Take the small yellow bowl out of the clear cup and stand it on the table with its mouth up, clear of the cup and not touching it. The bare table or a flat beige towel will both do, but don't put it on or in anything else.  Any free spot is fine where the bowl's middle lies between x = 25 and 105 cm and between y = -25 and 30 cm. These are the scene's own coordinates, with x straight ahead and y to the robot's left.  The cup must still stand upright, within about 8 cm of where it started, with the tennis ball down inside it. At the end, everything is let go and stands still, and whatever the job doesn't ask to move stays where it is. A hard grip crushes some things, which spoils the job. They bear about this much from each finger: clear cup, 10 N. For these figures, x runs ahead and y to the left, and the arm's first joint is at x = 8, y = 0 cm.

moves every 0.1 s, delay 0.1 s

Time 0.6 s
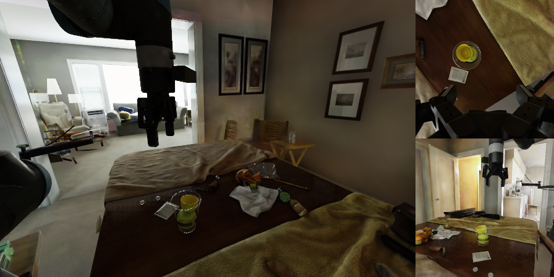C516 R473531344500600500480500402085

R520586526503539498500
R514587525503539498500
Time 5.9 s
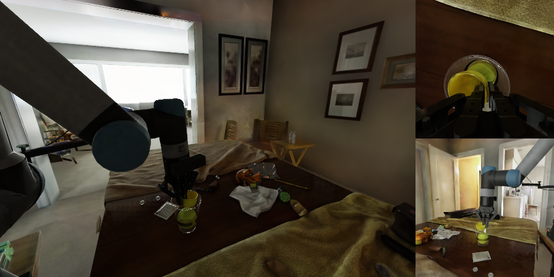C516 R480580356505600504423506436006

R539431501
R548431501
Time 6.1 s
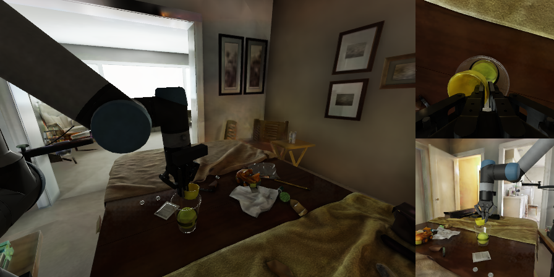C516 R482573356505600504423506436006

R551435502
R551438502
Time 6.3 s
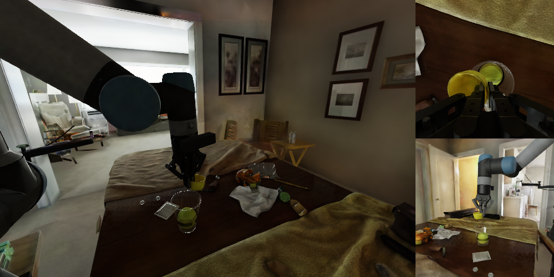C516 R488565356505600504423506436005

R539454501
R526469501
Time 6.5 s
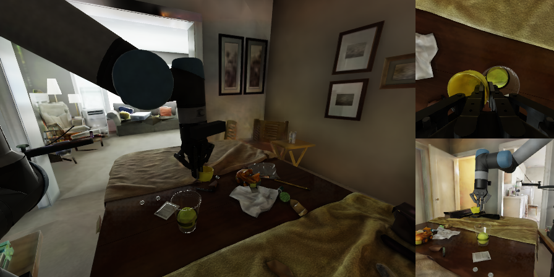C516 R494557356505600504423506436005

R515482501
R507491501
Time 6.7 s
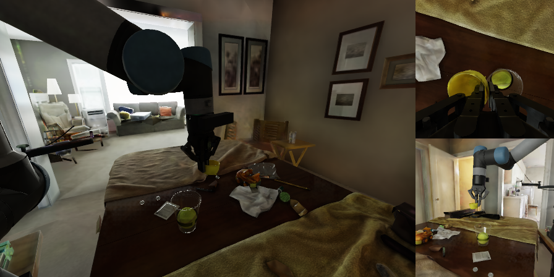C516 R497553356505600504423506436005

R504495501
R502497500
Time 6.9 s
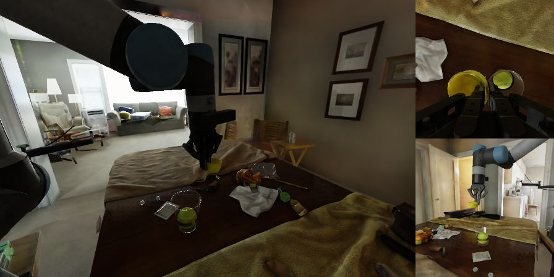C516 R498552356505600504423507436005

hold
hold
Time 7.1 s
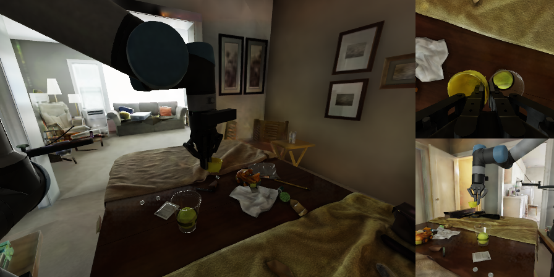C516 R499551356505600504423507436005

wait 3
R502504501
R510514502501500499495
R521530504502500498495
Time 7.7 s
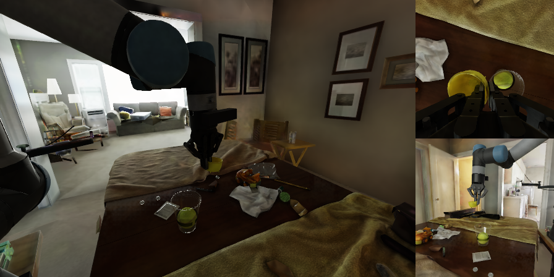C516 R499551356505600504423507436005

R533548505503500497495
R542566506504500496495
